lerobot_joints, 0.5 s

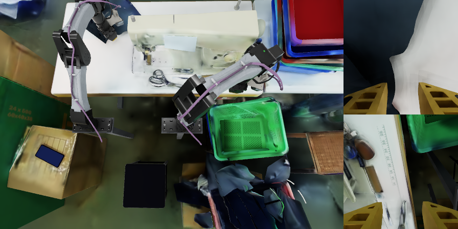R joints -57 87 79 -79 -5 43, 159 -450 172, 10 1 -100, -98 17 -9, 34. L joints -6 149 137 -74 4 42, 508 165 26, 5 -8 -100, -75 -67 1, 27. Camera -122 -199 873, 20 2 -98, 1 -100 -2
{"right_j1.pos": -57.0, "right_j2.pos": 87.4, "right_j3.pos": 79.5, "right_j4.pos": -79.2, "right_j5.pos": -4.9, "right_j6.pos": 42.9, "right_grip.pos": 37, "left_j1.pos": -6.1, "left_j2.pos": 149.2, "left_j3.pos": 136.7, "left_j4.pos": -74.1, "left_j5.pos": 3.9, "left_j6.pos": 41.9, "left_grip.pos": 29}

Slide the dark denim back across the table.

{"right_j1.pos": -57.0, "right_j2.pos": 87.4, "right_j3.pos": 79.5, "right_j4.pos": -79.2, "right_j5.pos": -4.9, "right_j6.pos": 42.9, "right_grip.pos": 37, "left_j1.pos": -6.1, "left_j2.pos": 148.6, "left_j3.pos": 135.1, "left_j4.pos": -72.7, "left_j5.pos": 3.9, "left_j6.pos": 41.9, "left_grip.pos": 30}
